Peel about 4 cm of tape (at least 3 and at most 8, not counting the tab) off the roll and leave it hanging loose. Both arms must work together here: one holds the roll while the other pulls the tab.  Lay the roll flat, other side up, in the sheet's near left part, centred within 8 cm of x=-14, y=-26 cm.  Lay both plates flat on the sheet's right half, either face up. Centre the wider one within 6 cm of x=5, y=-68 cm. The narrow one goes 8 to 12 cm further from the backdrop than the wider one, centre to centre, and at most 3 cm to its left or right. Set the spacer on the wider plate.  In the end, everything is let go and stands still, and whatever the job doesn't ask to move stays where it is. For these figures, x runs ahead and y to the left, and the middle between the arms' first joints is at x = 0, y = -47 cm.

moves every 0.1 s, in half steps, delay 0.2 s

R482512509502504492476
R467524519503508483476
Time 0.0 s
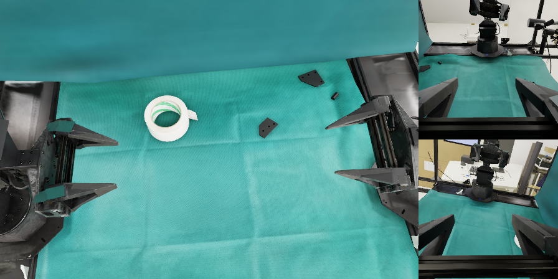C565 R546620301400499492492483598068 L460621297600503506506498400068

R448532529505512475486
R437530539506514472500
R446522535505512478500
R445522536505512478500
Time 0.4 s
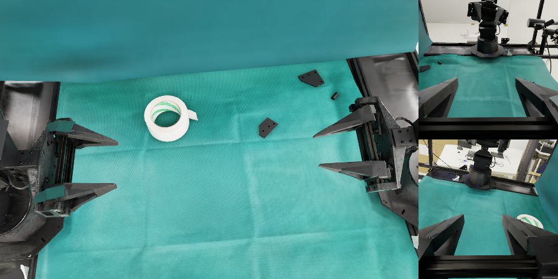C565 R539627304401513496494481598044 L460621297600503506506498400068

R440524537505512475500
R442524536504510476500
R441524538502510475500
R438526540502510475500
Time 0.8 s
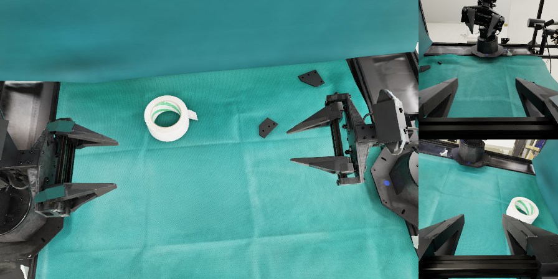C565 R530634309405530502495478597044 L460621297600503506506498400068

R441522538501510476500
R441522538501508476500
R438522540500508474500
R440520539499506477500
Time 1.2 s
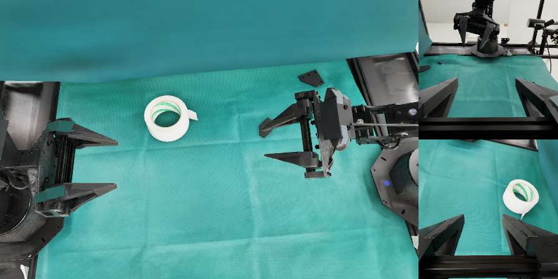C565 R520641314412547507496477597044 L460621297600503506506498400068

R440522539498506475500
R436522542496506476500
R440518539497506478500
R439518542499504477500
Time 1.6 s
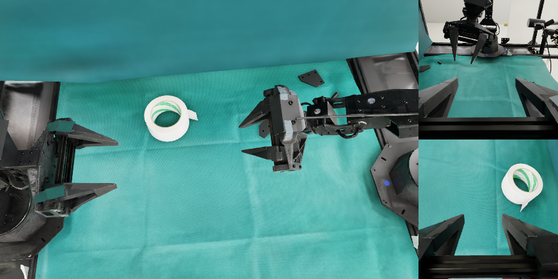C565 R510648320422563509493478597044 L460621297600503506506498400068

R436518542498504475500
R439516542496504476500
R439516542496502476500
R437516543496500476500
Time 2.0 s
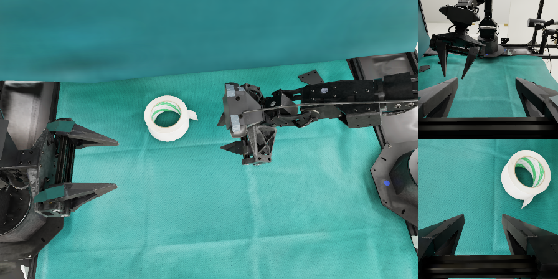C565 R500656325436576509490481598044 L460621297600503506506498400068

R441512541496500479500
R439510542495500477500
R435510543495498477500
R439508542494498480500
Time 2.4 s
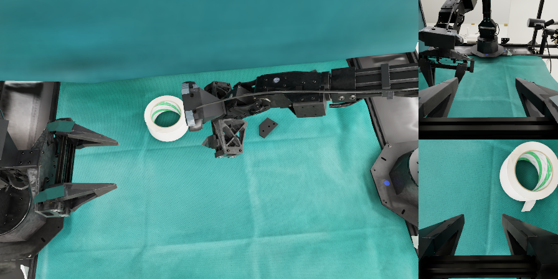C565 R490664331451587506486486598044 L460621297600503506506498400068

R442504540492496481500
R448498537494496483500
R453490533494496487500
R460482531497498492500
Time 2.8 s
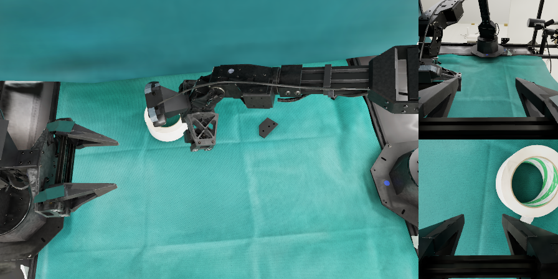C565 R480672336466594500481493598044 L460621297600503506506498400068

R472474523
R475472521500498500500
R477468520498498501500
R478470521498500501500
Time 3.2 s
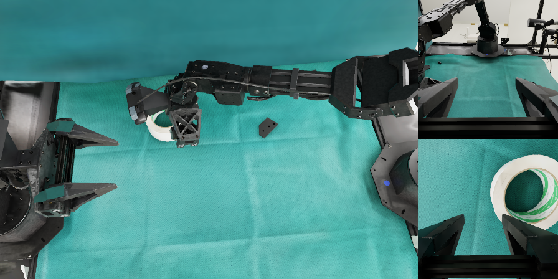C565 R475675338474596497479497598044 L460621297600503506506498400068

R481464522498500501500
R483464521
R482462519499498503500
R480464520499498503500
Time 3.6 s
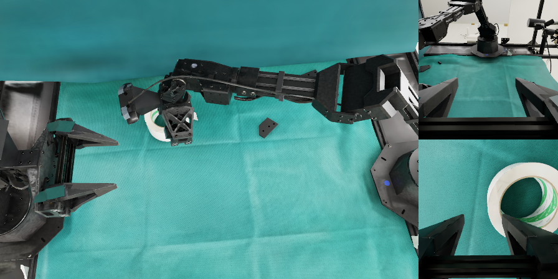C565 R472678340479598495477500597044 L460621297600503506506498400068

R487462516
R491456515500502507500
R492452513501502509500
R492452513501502509500
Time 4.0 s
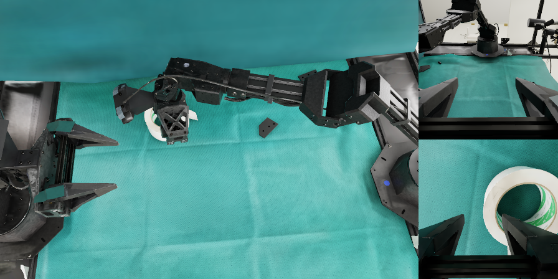C565 R471679340482598494476501597044 L460621297600503506506498400068

R493452512501502509500
R493454512501502509500
R495458510503502508500
R495460508503500508500
